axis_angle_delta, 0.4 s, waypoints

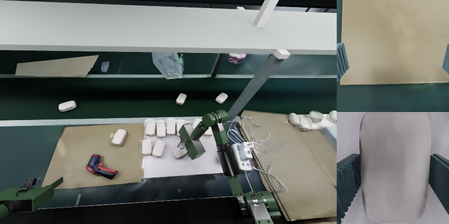R 597 -200 39, -9 24 -97, 95 32 -1, 57. L 474 402 78, 58 -3 -81, -2 -100 2, 86. Camera 364 -77 745, 57 -7 -82, -6 -100 5

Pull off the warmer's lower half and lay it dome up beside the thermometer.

right position: -0.7 2.2 4.3; rotation: 0.96 0.18 -0.21 6.2; gripper: 1.6
left position: 0.9 -4.9 3.3; rotation: -0.44 -0.46 -0.77 24.0
